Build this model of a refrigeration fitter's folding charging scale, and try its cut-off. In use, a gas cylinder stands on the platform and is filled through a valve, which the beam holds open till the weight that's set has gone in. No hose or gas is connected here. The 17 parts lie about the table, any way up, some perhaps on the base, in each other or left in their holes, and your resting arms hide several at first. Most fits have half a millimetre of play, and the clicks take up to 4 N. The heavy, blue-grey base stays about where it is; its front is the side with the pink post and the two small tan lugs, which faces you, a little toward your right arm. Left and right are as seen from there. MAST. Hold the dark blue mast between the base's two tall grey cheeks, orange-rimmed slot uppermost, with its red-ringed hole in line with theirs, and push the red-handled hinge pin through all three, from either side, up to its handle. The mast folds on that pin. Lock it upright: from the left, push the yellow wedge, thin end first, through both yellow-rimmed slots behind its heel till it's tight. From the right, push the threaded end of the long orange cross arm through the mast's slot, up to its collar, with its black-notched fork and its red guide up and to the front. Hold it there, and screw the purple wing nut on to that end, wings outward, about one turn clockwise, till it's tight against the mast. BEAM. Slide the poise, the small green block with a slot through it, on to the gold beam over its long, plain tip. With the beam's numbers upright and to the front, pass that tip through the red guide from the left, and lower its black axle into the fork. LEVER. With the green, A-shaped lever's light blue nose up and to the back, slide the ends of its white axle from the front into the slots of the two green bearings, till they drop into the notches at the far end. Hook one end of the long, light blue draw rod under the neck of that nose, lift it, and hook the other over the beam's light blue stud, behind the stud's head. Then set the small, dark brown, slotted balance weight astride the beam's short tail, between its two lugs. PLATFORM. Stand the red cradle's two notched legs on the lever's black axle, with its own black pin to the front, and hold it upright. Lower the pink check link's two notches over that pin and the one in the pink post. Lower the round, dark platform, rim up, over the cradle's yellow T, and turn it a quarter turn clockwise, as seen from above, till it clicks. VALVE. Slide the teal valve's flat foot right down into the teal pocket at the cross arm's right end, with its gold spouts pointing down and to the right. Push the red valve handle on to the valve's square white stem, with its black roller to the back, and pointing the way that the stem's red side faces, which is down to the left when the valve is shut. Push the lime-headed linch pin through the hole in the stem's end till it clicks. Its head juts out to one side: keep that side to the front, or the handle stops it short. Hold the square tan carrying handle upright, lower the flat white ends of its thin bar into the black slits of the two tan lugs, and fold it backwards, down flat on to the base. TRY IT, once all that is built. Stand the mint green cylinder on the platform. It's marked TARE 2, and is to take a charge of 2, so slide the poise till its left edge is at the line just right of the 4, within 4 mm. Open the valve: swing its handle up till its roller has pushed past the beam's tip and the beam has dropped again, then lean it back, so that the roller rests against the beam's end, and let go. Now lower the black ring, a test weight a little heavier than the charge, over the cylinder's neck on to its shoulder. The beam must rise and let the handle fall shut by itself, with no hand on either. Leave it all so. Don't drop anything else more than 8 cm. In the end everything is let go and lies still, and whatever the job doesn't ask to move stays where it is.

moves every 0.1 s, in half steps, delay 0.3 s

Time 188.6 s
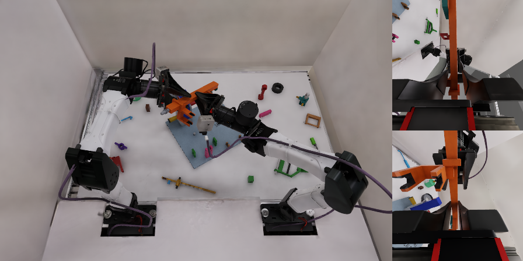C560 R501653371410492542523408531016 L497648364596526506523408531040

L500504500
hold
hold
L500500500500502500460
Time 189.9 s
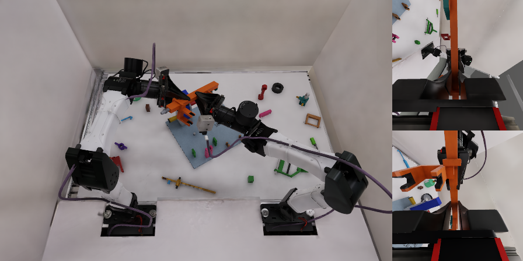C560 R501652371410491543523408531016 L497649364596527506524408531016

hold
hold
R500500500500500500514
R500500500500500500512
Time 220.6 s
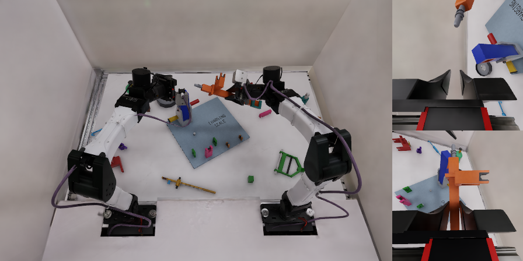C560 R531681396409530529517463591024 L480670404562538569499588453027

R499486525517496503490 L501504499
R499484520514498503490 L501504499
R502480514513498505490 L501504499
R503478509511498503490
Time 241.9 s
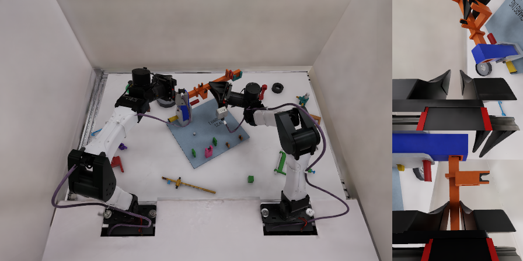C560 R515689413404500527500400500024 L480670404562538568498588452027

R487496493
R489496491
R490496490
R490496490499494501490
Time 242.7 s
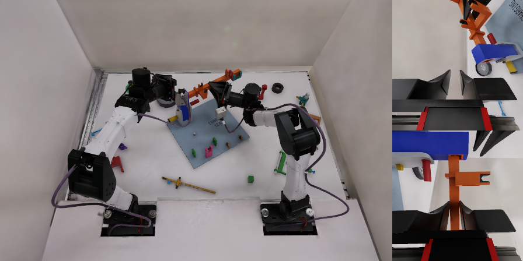C560 R515689413404500529500400500024 L480670404562538568498588452027

R504494499500492500490
R510494502500494500490
R515492505500494500490
R518490508
R520490509
R520490509
R518490508
R520490506
R520490506
R515490505
R513490505
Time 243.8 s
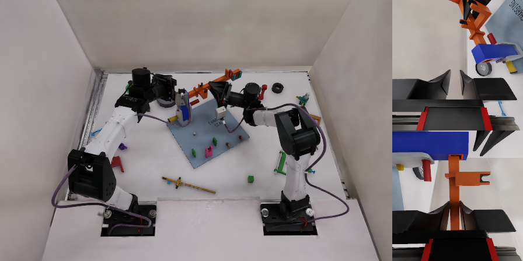C560 R515689413404501528499400500024 L480670404562538568498588452027

R510492505
R504494502
hold
hold
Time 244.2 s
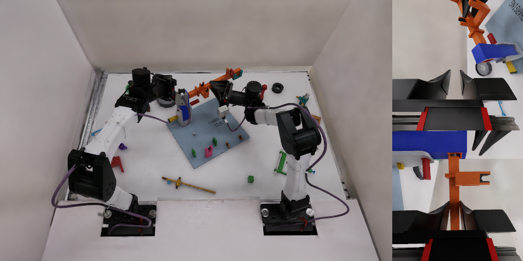C560 R517688414404501526499400501024 L480670404562538568498588452027

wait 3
R497496500501502501490
R499496499
R499496499
R499496499
R497498497
hold
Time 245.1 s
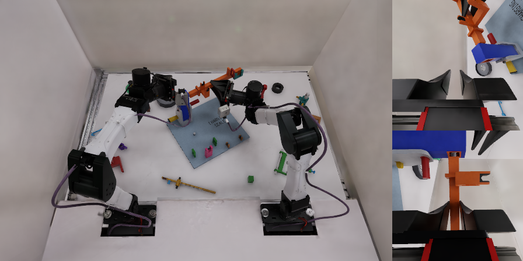C560 R517687414403501526499400500024 L480670404562538568498588452027

R499500499500504500490
hold
R499506499
R499506499496504498490
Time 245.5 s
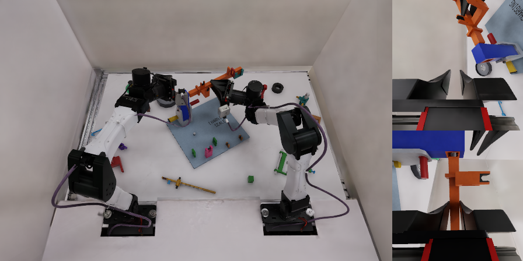C560 R517687414403500526500400499024 L480670404562538568498588452027

R497508497496504498490
R496506498
R496506498
R494506497
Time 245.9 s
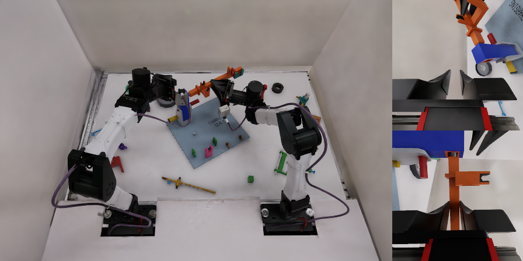C560 R517686414404499526500400498024 L480670404562538568498588452027

R494506497
R493506496
R494506497
R497508500
R500508500
R501508501
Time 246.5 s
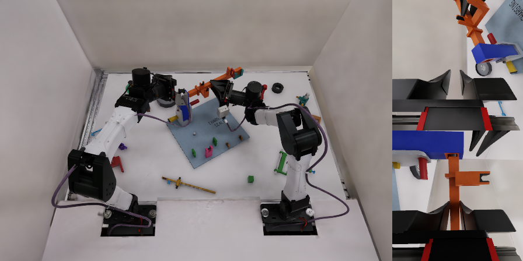C560 R516686413404499527500400498024 L480670404562538568498588452027

R501508501
R500506500
R500504500
hold
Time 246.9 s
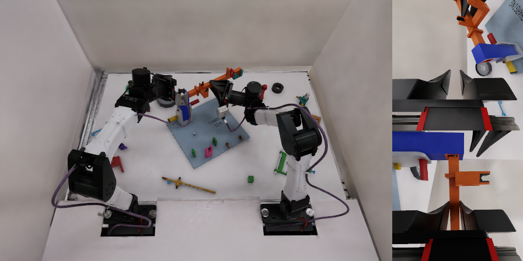C560 R516687413404500527500400499024 L480670404562538568498588452027

hold
hold
hold
hold
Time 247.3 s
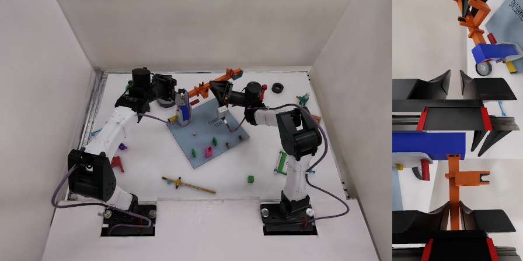C560 R516687413404501527499400500024 L480670404562538568498588452027

R499498501
hold
R497498500
hold
hold
R497498500
hold
hold
R497498500
hold
R496498498
R496498498
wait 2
R499498499
hold
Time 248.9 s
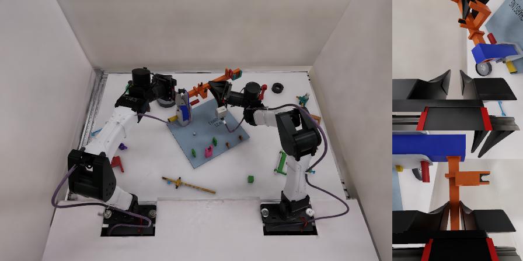C560 R515687412404501527499400500024 L480670404562538568498588452027

hold
R497498497
R497500497
R496500496
R494500497
R493500496
R492500494
R489500491
R485500490
R483500488501496501490
R479500487501494501490
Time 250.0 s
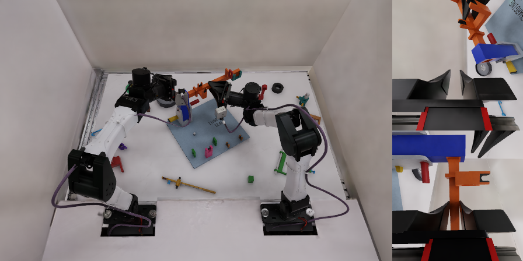C560 R515687412404501528499400500024 L480670404562538568498588452027

R475500482501492501490
R472500479501492501490
R468500478501490501490
R465500475501490501490
R468500478501492501490
R481500485
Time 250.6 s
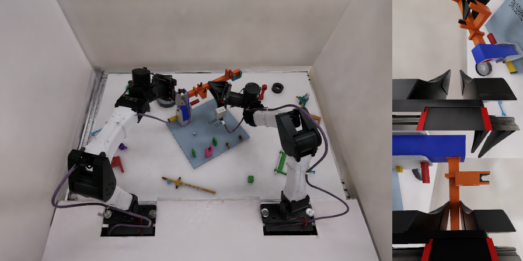C560 R514687411404501528499400500024 L480670404562538568498588452027

R483498485
R482500484
R482500484
R483498485
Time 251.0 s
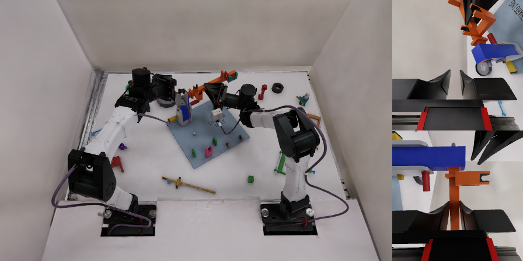C560 R510687409404501527499400500024 L480670404562538568498588452027

R483498485
R485498484
R485498484
R482498484
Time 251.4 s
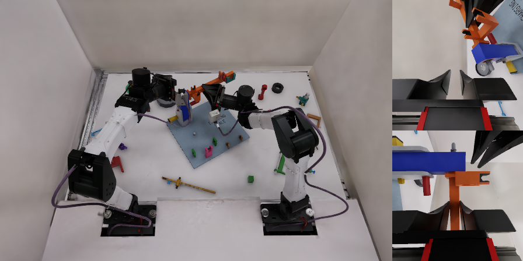C560 R508687408404501527499400500024 L480670404562538568498588452027

R482498484
R482498484501494501490
R482498484501494501490
R482498484501494501490
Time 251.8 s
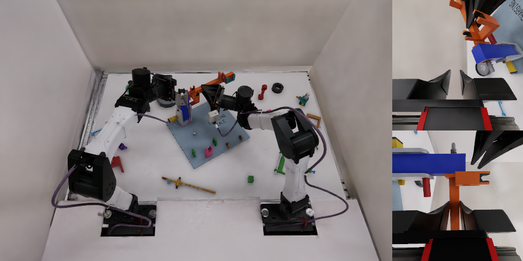C560 R507687408404501528499400500024 L480670404562538568498588452027

R482498484501492501490
R482498484501492501490
R483500485501494501490
R483498485501494501490
R483498485501494501490 L487512498487490495524
R483498485500492500490 L473524498473480489524
R483498485500492500490 L458532496462472486517
R483500485500492500490 L448532497455464482500
R483498485500492500490 L443526498455460479500
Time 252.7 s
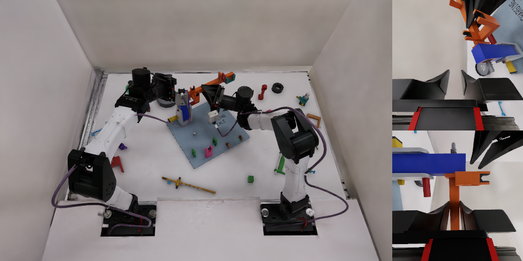C560 R507687408404500528499400500024 L480671404562539568499587451042

R483498485500492500490 L445526497454458477500
R483498485500492500490 L445530494454458477500
R483498485500492500490 L445532491454456477500
R483498485500492500490 L447534487454456477500
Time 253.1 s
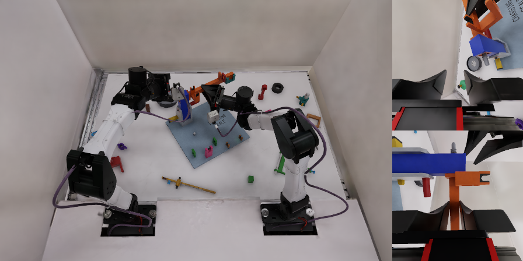C560 R507687408404500528499400500024 L473674404555547569514577437050

R483498485500492500490 L450534484455456476500
R483498485500492500490 L450534482455454476500
R483498485500492500490 L450534482458452476500
R483500485500492500490 L450532479458452476500
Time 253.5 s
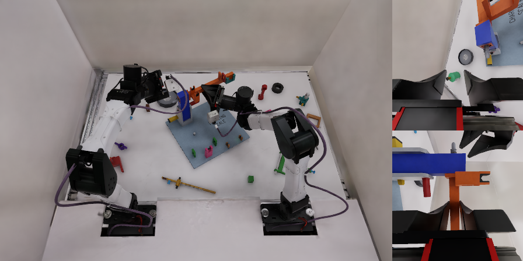C560 R507687408404500528499400500024 L465678403547555569533561428050

R483500485500492500490 L451532477460452478500
R483498485500492500490 L453530476460452478500
R483498485500492500490 L456530473461450479500
R483498485500492500490 L457528472464450479500
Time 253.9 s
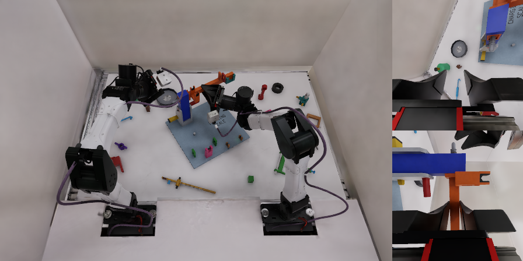C560 R507687408404500528499400500024 L458683400539564566554542428050

R483500485500492500490 L458528470464450479500
R483500485500492500490 L458524470465450481500
R483498485500492500490 L460522472467450482500
R483498485500492500490 L463522472468450481500
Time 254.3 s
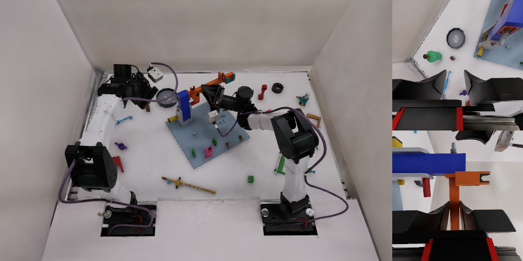C560 R507687408404500528499400500024 L450688397530572562575522437050

R483498485500492500490 L463522469469450482500
R483500485500492500490 L463522469469450482500
R483498485500492500490 L464520468468450483500
R483500485500492500490 L467522468469448485500
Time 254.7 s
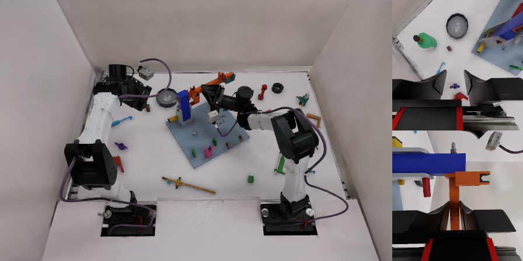C560 R507687408404500528499400500024 L444691393524579557588507453050

R483498485500492500490 L468526467469448485500
R483500485500492500490 L469528464469448485500
R483500485500492500490 L467530465469448485500
R483498485500492500490 L467532462468446486500
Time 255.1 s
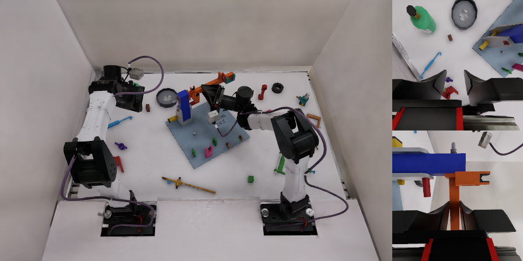C560 R507687408404500528499400500024 L439694389517584551597495475050

R483498485500492500490 L470536460468446486500
R483500485500492500490 L472532458469446488500
R483498485500492500490 L472532458471446489500
R483498485500492500490 L472536455468446489500
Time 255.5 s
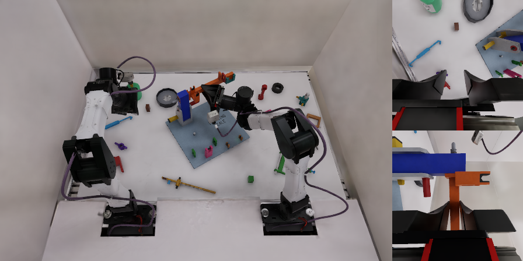C560 R507687408404500528499400500024 L435698385513589544599488496050

R483500485500492500490 L473540454466446491500
R483500485500492500490 L475544450465444489500
R483498485500492500490 L476544448466444491500
R483498485500492500490 L476542448466444491500
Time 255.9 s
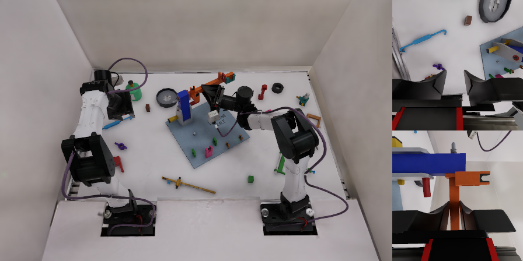C560 R507687408404500528499400500024 L430701381508593537595482524050

R483500485500492500490 L477540450468444492500
R483500485500492500490 L477540450466444493500
R483498485500492500490 L479542448466444493500
R483500485500492500490 L480542447466444493500
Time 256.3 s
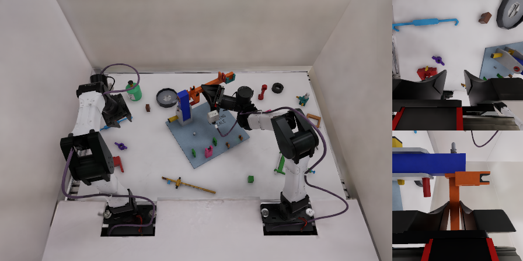C560 R507687408404500528499400500024 L426705377504596528585482549050

R483500485500492500490 L480542447466444493500
R483500485500492500490 L480540444466444496500
R483498485500492500490 L482540446466444496500
R483498485500492500490 L482540449468448498500
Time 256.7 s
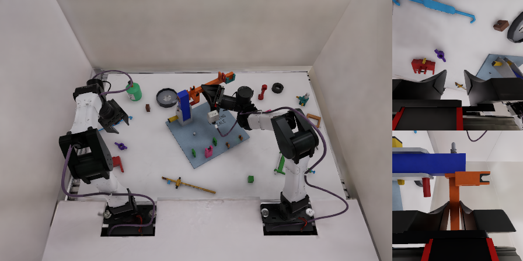C560 R507687408404500528499400500024 L423709373502598519569485571050

R483498485500492500490 L480540453470450498500
R483498485500492500490 L486532461475464499500
R483500485500492500490 L493530466480476499500
R483498485500492500490 L498530472483486499500
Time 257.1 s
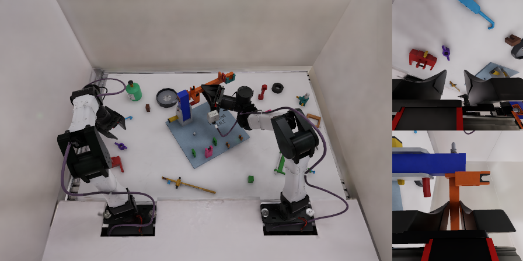C560 R507687408404500528499400500024 L420713369501599511552490585050

R483498485500492500490 L499532473486490500500
R483500485500492500490 L496532476486492500500
R483500485500492500490 L495530480487494501500
R483498485500492500490 L493530481489494502500
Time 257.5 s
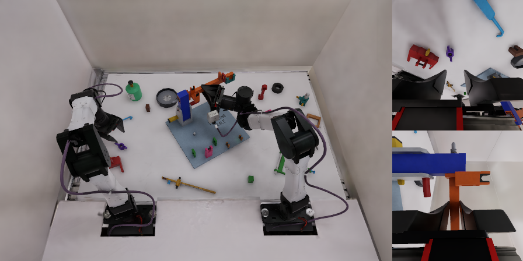C560 R507687408404500528499400500024 L419716367501600505542495591050

R483498485500492500490 L493528481489494502500
R483500485500492500490 L495524483490496501500
R483500485500492500490 L496518484490496501500
R483500485500492500490 L496514484490496501500
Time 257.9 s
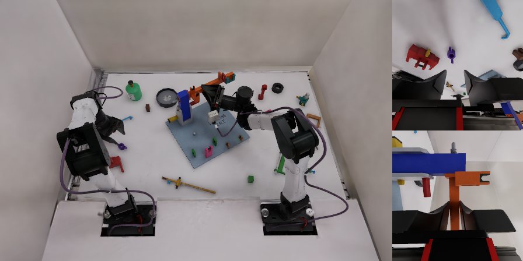C560 R507687408404500529499400500024 L418719366502600504540496591050

R483498485500492500490 L498514483490496501500
R483498485500492500490 L498514483490496501500
R483498485500492500490 L498512483490498501500
R483498485500492500490 L498512483490498501500
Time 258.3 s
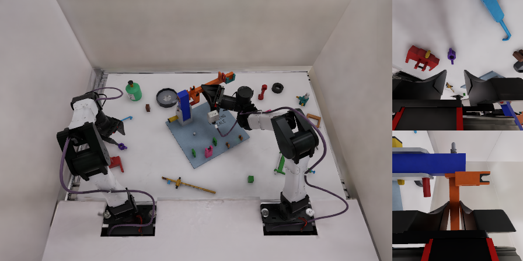C560 R507687408404500529499400500024 L418720366501600504540496592050

R483500485500492500490 L498506486493498501500
R483498485500492500490 L499502490
R483498485500492500490 L500500494
R483500485500492500490 L502498496
